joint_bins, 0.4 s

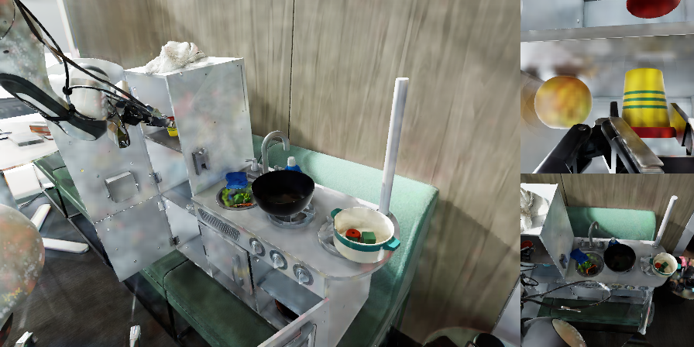R joints 34 35 -33 -95 -69 137 113, 786 -50 619, 54 -74 -40, 80 59 -1, 51. Camera -162 -318 880, 90 -2 -43, -3 -100 0

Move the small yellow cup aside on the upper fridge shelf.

127 128 129 129 129 128 127 192
